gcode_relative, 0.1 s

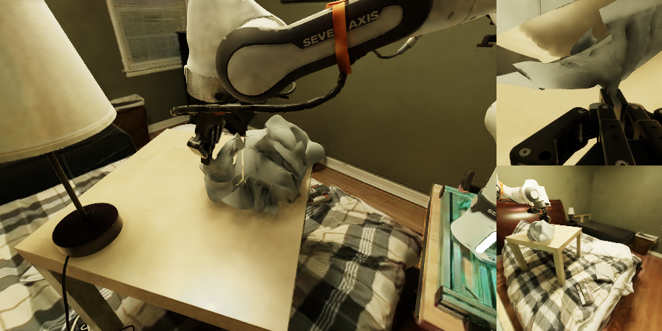R 639 399 506, 21 2 -98, -24 97 -3, 9. Camera 267 732 818, 49 -66 -57, -82 -57 -4

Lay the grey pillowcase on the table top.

G91 G1 X3.3 Y1.3 Z-0.7 A0.0 B-0.2 C-0.1 S0.2
